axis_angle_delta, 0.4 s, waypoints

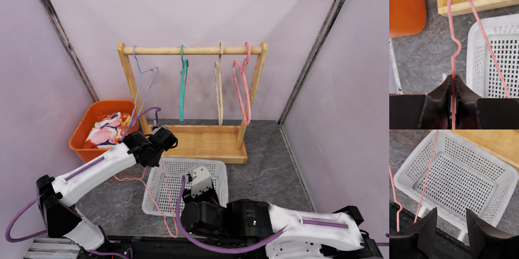R 122 -48 288, 78 42 -46, 49 -87 4, 41. L 294 151 221, 61 27 -75, -6 -92 -39, 5. Camera -116 -66 849, 68 4 -73, 4 -100 -2

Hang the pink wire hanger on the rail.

right position: -3.6 2.9 -0.8; rotation: -0.41 -0.89 -0.22 6.3
left position: 0.0 -0.6 1.4; rotation: -0.97 -0.17 -0.19 4.5; gripper: 0.0
